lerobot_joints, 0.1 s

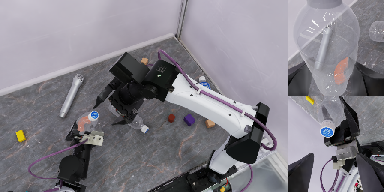R joints 36 93 99 -62 -11 94, 291 -11 285, 33 48 -81, -72 -43 -55, 72. L joints -41 99 23 78 -15 33, 352 83 146, 90 -44 2, -36 -77 -53, 55. Camera -3 -2 848, 46 -21 -86, -42 -91 0
{"right_j1.pos": 35.9, "right_j2.pos": 93.4, "right_j3.pos": 99.1, "right_j4.pos": -61.6, "right_j5.pos": -10.7, "right_j6.pos": 94.1, "right_grip.pos": 85, "left_j1.pos": -40.6, "left_j2.pos": 99.2, "left_j3.pos": 23.0, "left_j4.pos": 77.6, "left_j5.pos": -14.8, "left_j6.pos": 32.9, "left_grip.pos": 65}

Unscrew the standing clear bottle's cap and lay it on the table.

{"right_j1.pos": 36.6, "right_j2.pos": 95.1, "right_j3.pos": 99.0, "right_j4.pos": -61.2, "right_j5.pos": -10.8, "right_j6.pos": 96.8, "right_grip.pos": 85, "left_j1.pos": -42.1, "left_j2.pos": 98.1, "left_j3.pos": 22.5, "left_j4.pos": 79.1, "left_j5.pos": -16.3, "left_j6.pos": 35.2, "left_grip.pos": 58}
